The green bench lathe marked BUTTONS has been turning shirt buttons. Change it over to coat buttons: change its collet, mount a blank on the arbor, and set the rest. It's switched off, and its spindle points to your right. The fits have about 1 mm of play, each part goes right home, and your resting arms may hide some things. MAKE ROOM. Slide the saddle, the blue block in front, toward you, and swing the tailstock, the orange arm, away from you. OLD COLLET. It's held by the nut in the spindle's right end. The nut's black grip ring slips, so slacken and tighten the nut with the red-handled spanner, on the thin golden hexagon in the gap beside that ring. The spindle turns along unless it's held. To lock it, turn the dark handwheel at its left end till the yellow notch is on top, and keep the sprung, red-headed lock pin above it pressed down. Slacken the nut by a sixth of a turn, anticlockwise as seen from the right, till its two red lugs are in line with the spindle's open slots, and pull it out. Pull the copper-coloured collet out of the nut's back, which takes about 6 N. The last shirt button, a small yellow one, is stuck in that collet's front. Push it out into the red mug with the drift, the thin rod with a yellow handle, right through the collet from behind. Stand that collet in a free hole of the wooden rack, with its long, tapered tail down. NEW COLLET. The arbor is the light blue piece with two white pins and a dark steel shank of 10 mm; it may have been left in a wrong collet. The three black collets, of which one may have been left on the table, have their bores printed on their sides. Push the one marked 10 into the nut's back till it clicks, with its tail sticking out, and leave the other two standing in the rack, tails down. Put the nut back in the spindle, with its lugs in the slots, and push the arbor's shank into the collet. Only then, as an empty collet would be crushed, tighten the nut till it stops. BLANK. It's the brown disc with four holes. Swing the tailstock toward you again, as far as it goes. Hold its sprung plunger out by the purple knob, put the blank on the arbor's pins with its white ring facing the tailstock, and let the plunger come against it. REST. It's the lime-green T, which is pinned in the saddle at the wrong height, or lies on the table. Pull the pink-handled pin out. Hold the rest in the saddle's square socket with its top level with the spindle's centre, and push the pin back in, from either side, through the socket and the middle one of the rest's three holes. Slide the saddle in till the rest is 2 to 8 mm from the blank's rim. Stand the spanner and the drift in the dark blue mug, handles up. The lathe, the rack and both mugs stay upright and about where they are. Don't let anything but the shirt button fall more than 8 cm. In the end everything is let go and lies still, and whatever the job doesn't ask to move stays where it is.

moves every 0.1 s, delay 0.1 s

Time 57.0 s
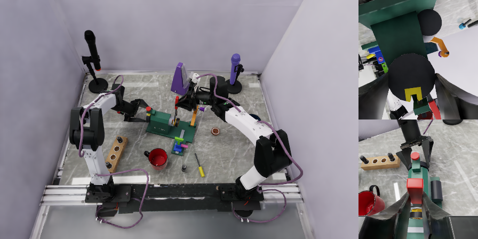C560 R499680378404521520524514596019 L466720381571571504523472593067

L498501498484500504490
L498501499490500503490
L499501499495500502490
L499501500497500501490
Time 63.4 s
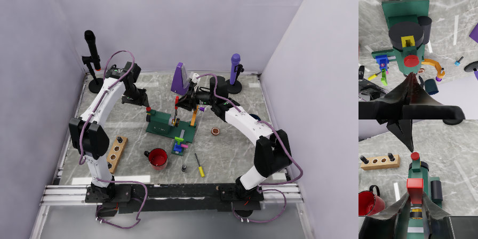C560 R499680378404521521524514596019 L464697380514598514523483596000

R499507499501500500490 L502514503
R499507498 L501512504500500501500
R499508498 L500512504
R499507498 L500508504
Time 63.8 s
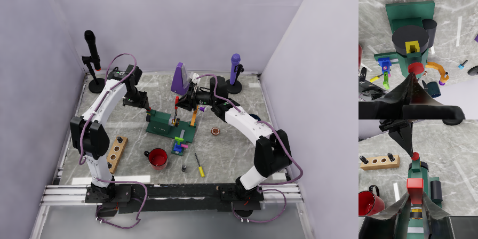C560 R499681378404521521524514596019 L464700379513598512524485596000

R499505499 L499509503500499501500
R499505499 L499509502
R499505499 L499509502499499501500
R499505499 L498512502
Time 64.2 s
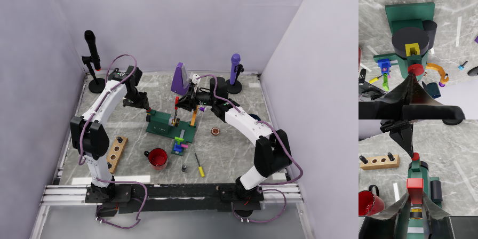C560 R499681377404521521524513596019 L464702379513598513523485596000

R499503499 L498513501498500502500
L498514501498500502500
L498512501498500502500
L498511501498500502500
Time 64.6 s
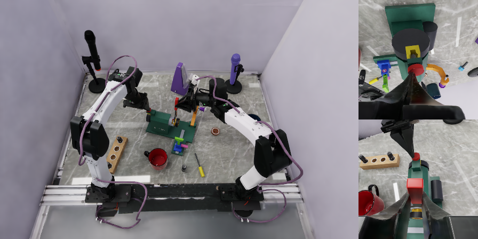C560 R499682377404521521524513596019 L464703379513598513523485596000

L497510501
L498510501
L498510501
L498509501
L498509501
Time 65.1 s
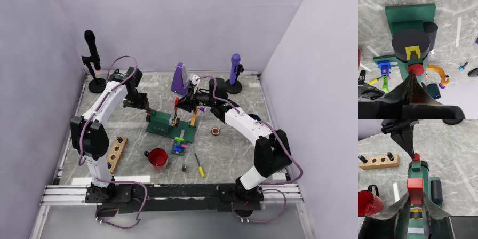C560 R499682377404521521524513596019 L464703379513598512523485596000

L498508501
L498508501
L498508501
R501503500 L498508501
R500506499 L498507501
R500509499 L498507501
R500509499 L498507501
R500505500 L498508501
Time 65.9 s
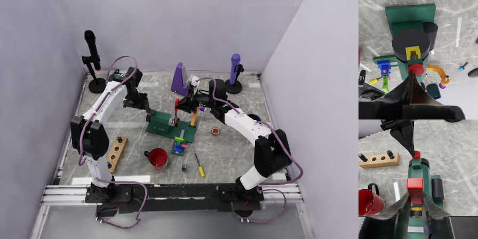C560 R499685376405522521524514596019 L464703379513598512523485596000

R499505501 L498507501
R499505501 L498507501
R499505501 L498507501
R499506500 L498507501
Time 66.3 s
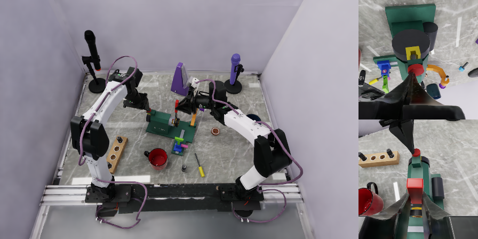C560 R499686376405521521524514596019 L464703379513598512523485596000

R498507500 L498507501
R498506500 L498507501
R498508499 L498507501
R498508499 L498507501
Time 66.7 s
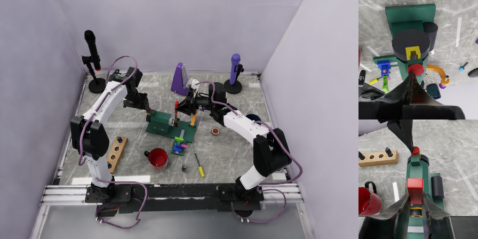C560 R499688376405521521524513596019 L464703379513598512523485596000

R498506499 L498507501
R498507499 L498508501
R498507499 L498507501
R498506499 L498507501
